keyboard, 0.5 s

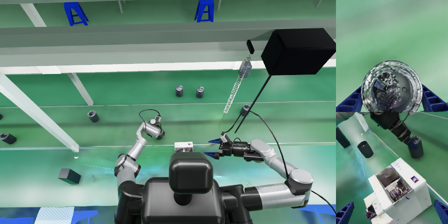R 220 1075 445, -88 37 29, 42 34 84, 102. L -111 1272 653, 12 90 43, 96 0 -29, 69. Camera 1345, -2 83 55, 100 3 0

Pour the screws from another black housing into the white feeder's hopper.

L> z34
